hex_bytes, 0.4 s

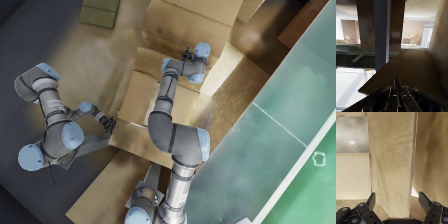R 178 1072 376, 3 100 2, 34 -3 94, 87. L -413 1283 -58, 74 -21 -63, 66 7 75, 1. Camera 952, 0 100 8, 100 0 0

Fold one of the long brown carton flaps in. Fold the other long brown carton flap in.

80379590C8008008000057608098547B27BA70BFF1
